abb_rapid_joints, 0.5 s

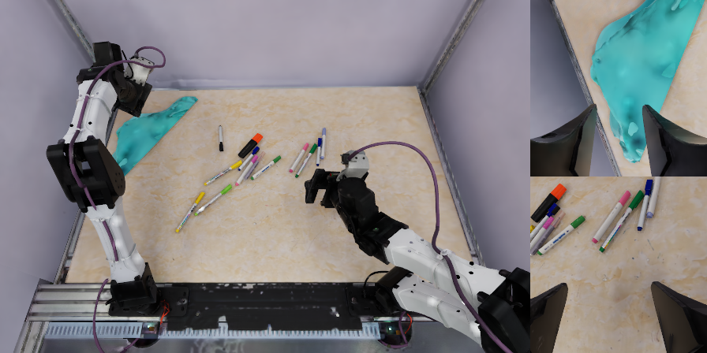R joints 36 57 21 13 21 26, 283 -155 116, 90 23 -38, 12 -95 -28, 87. L joints 9 126 121 -50 -3 33, 533 412 149, 56 13 -82, -30 -89 -35, 45. Camera -109 -21 856, 49 3 -87, 0 -100 -3
T_ROB_R: MoveAbsJ [36.2,56.8,20.6,13.1,20.9,25.8], vmax, fine, tool0;
T_ROB_R: g_MoveTo 86.8;
T_ROB_L: MoveAbsJ [8.7,125.7,121.3,-49.7,-2.8,33.3], vmax, fine, tool0;
T_ROB_L: g_MoveTo 45.2;

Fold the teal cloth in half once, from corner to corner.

Stop;
